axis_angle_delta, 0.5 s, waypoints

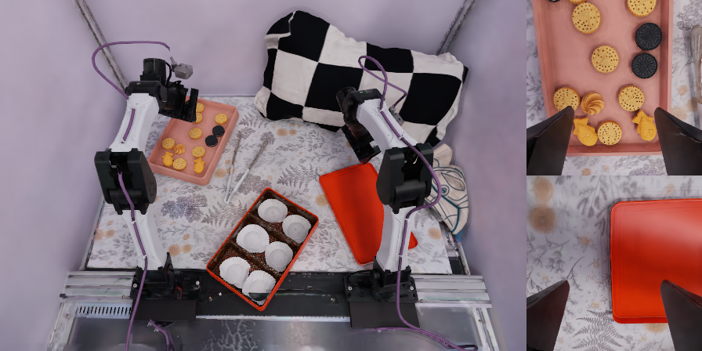R 413 -282 123, 14 -48 -87, -95 -30 2, 89. L 505 287 190, 59 -22 -78, -33 -94 1, 74. Camera -180 6 971, 50 2 -86, 1 -100 -2

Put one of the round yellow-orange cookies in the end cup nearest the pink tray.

right position: 0.1 0.0 0.0; rotation: 0.20 -0.98 -0.01 0.2
left position: -3.5 -1.9 -11.7; rotation: 0.36 0.91 -0.22 20.2; gripper: 6.6
